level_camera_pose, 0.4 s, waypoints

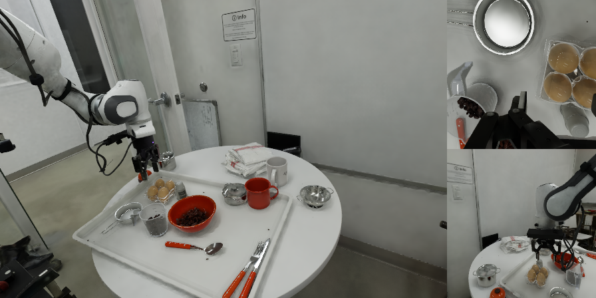R -331 447 782, -3 100 -9, 24 10 96, 68. Camera 585, -6 43 90, 99 13 0
R417612445497600491524510596068

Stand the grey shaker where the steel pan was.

R432614450499600497523504597068
